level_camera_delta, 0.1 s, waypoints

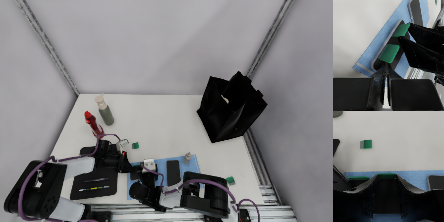R -78 798 282, -12 20 97, 99 1 13, 37. L -156 818 262, 83 54 16, 55 -73 -42, 0. Camera 842, 2 79 62, 100 -2 0

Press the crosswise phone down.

R506509499497498496513 L493512494496498507500
